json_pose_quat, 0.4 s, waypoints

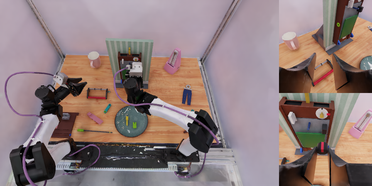R 367 -38 278, 99 -2 -12, -2 -100 5, 22. L 333 253 254, 80 -60 3, -60 -80 0, 36. Camera -120 -49 917, 50 -1 -86, 1 -100 2
{"right": {"position": [0.367, -0.038, 0.278], "rotation": [0.026, 0.748, 0.012, 0.663], "gripper": 0.022}, "left": {"position": [0.333, 0.253, 0.254], "rotation": [0.227, 0.659, -0.223, 0.682], "gripper": 0.036}}

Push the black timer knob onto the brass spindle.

{"right": {"position": [0.400, -0.032, 0.304], "rotation": [-0.006, 0.705, -0.002, 0.709], "gripper": 0.000}, "left": {"position": [0.333, 0.252, 0.254], "rotation": [0.227, 0.659, -0.222, 0.682]}}
